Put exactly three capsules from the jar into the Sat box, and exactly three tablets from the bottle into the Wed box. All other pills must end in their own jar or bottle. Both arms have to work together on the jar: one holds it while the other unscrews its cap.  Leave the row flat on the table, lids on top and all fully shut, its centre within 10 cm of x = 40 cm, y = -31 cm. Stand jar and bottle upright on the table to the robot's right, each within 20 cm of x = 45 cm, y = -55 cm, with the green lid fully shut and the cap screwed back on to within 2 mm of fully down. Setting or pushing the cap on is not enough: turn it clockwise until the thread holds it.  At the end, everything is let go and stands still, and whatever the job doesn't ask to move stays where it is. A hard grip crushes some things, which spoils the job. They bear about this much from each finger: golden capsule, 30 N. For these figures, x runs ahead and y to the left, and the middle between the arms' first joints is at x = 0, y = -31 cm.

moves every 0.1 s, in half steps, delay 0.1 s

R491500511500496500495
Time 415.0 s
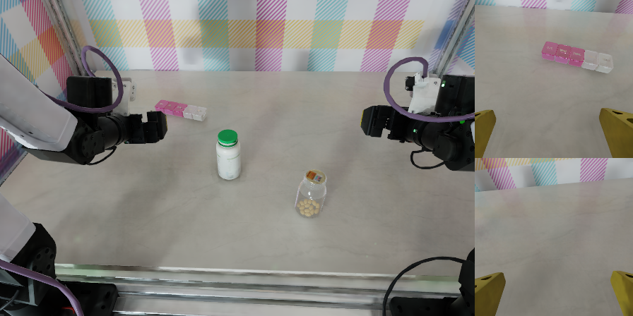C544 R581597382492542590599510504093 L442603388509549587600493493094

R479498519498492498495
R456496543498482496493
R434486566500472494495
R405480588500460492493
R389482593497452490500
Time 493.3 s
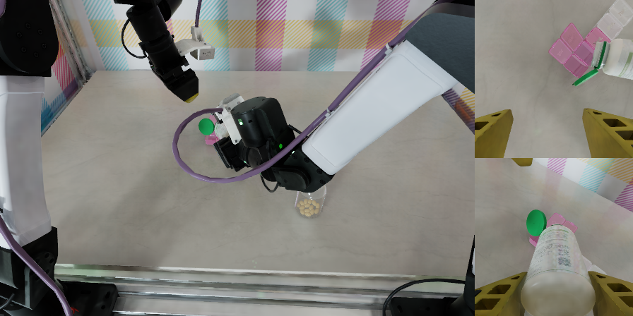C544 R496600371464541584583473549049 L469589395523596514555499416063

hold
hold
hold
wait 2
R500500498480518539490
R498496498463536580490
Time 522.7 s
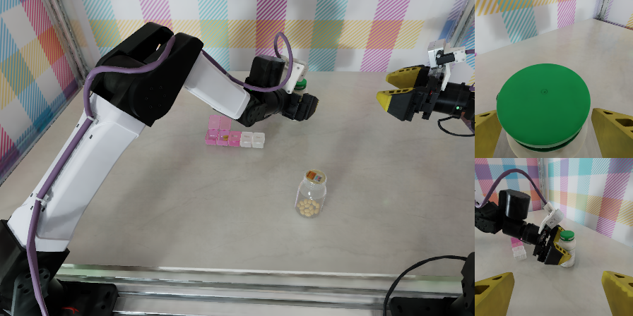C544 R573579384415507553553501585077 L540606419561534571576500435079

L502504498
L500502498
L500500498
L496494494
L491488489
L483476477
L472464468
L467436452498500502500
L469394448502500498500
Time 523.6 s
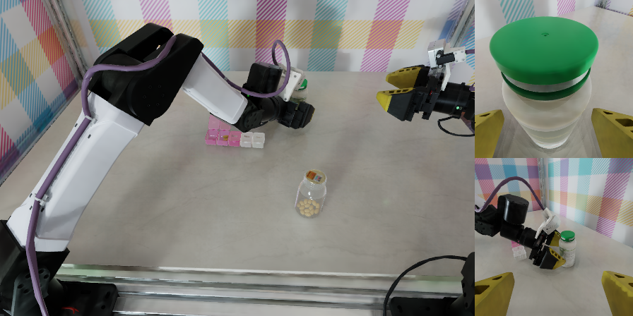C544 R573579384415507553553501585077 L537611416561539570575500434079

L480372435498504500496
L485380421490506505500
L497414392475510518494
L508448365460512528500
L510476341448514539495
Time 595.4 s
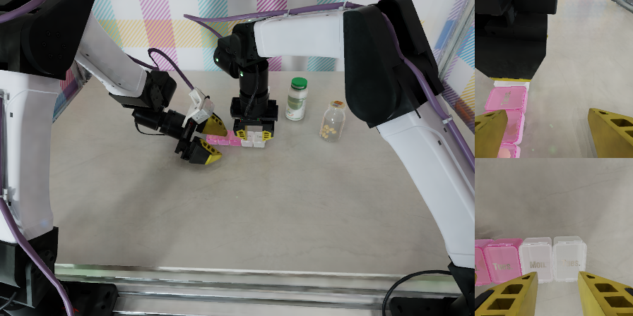C544 R508613383504599512599498489034 L491612378591541489487502401073

R498524508 L472486498494498504500
R498524508 L464488498494500504500
R498524508 L458490499494500504500
R498524508 L458490501494498504500
R498524508 L468490500
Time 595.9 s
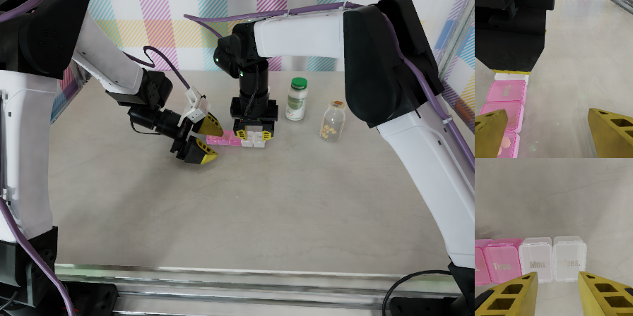C544 R508613383504599512599498489034 L488612377590542489488500401073

R498524508 L478498499
R498524508 L484504499
R498524508 L486508501
R498524508 L484514501
R498524508 L484514501
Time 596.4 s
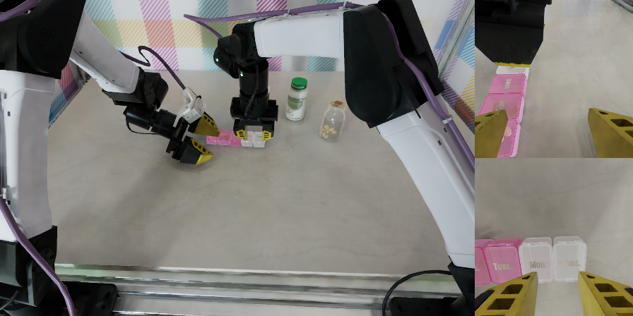C544 R508613383504599512599498489034 L486612377590542489487501401073

R498524508 L486512501496498504500
R498524508 L486512501496498506500
R498524508 L486512501496498506500
R498524508 L486512501496498506500
R498524508 L486512501494498506500
R498524508 L486512501494498506500
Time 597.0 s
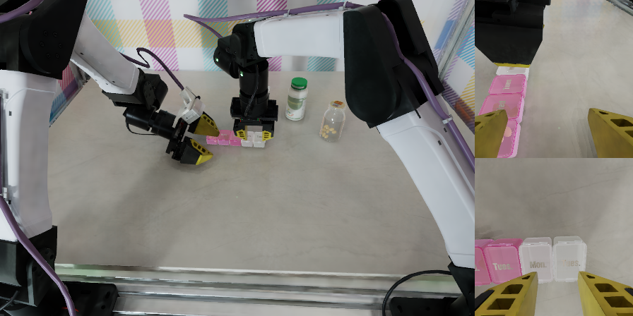C544 R508613383504599512599498489034 L486612377591540488486502401073

R498524508 L486512501494498506500
R498524508 L486512501494498508500
R498524508 L486512501494498508500
R498524508 L486512501494498508500
R498524508 L486512501496496508500
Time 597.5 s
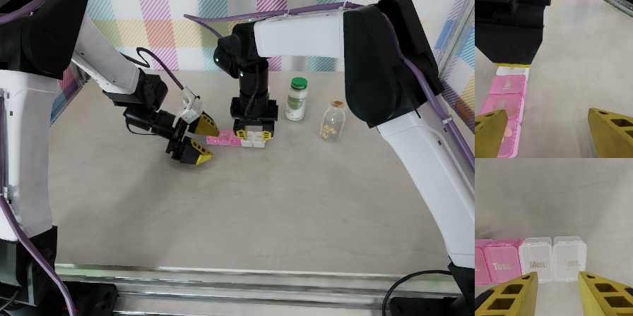C544 R508613383504599512599498489034 L486612377591540488486502401072

R498524508 L486512501496496508500
R498512508 L486506501496496508500
R498500508 L486498501496496508500
R500474504 L486482501496496508500
R500448502 L484466501496496508500
R503422490502500504514 L478444505496492508500
R510402473502500504514 L471422510496486508500
R522402441500500502519 L459404521498476506500
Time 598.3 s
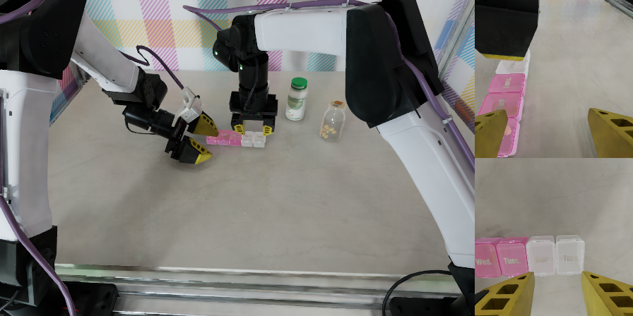C544 R508609384503599512599498489043 L485612377590542488487499401072

R529394422502502504512 L454388529502470500500
R529402410504502506507 L454392531504466498500
R523422410504502506500 L456404535506466496500
R516450429504502506500 L466420532508472496500
R509466449504502506500 L474428530510478495500
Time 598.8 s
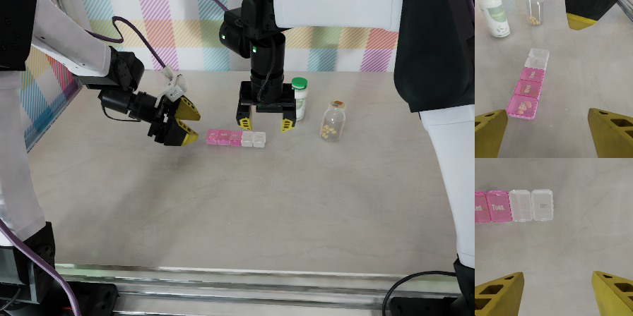C544 R514596370504599510599497490059 L476601381589546502506494400072

R502474474506504506500 L485438523514486495500
R497476490508504508500 L493442516516492493500
R494474496509502509500 L497446512516496493500
R496474498509502509500 L497446512518498493500
R494472498511502509500 L497446512518500495500
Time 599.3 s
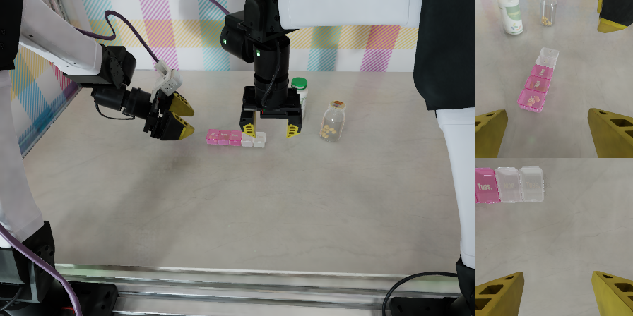C544 R515596365506599508599495489059 L474600383588546508513491401072

R494472498511502509500 L497446512518500495500
R494474500508502508500 L499450510518500495500
R494482502506500506500 L500460508514500495500
R496496502 L502476504508502496500
R498504500 L502492500
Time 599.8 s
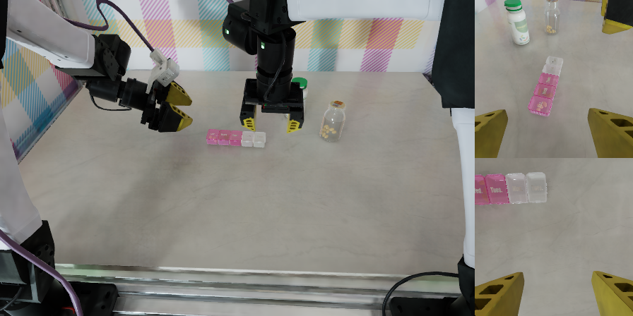C544 R515592365502599513599499488059 L474594385589545512514499401072

R500504498
R500504498
R502504498
hold
hold
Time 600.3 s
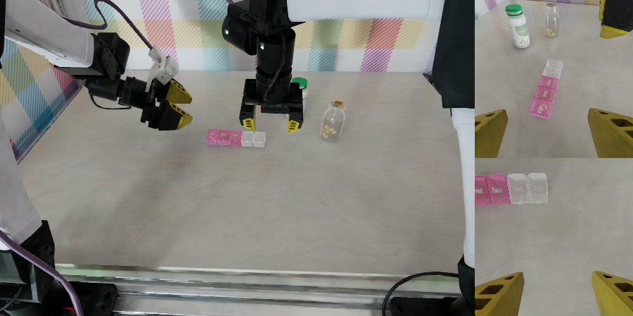C544 R515592365502599513599499488059 L474593385589543512514499401072

hold
hold
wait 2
L500504500
L500506500
L500506498
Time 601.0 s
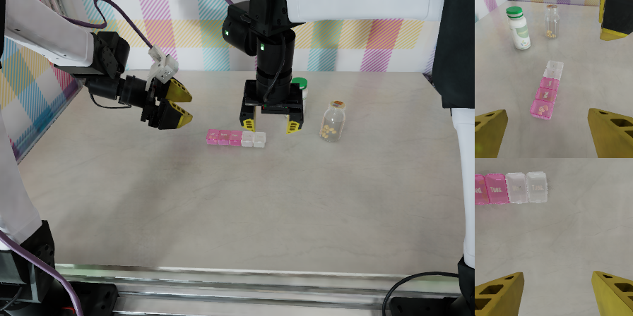C544 R515592364502599512599499488059 L474592385590543512514500401072

L500506498
L500506498
L500506498
L500504498
hold
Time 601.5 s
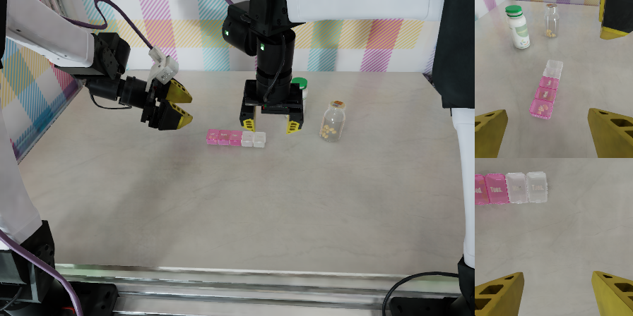C544 R515592364502599512599499488059 L474592385590543512514499401072

done
